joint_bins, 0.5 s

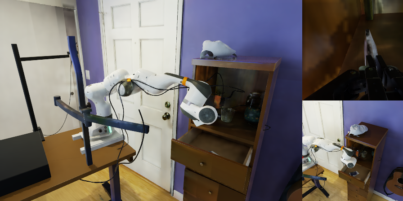R joints -77 61 4 -49 63 84 76, 626 433 -336, -48 81 -33, 88 46 -13, 8. Camera 1202 -466 77, -75 58 -31, 61 79 0

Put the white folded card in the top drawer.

129 127 126 127 130 127 127 0
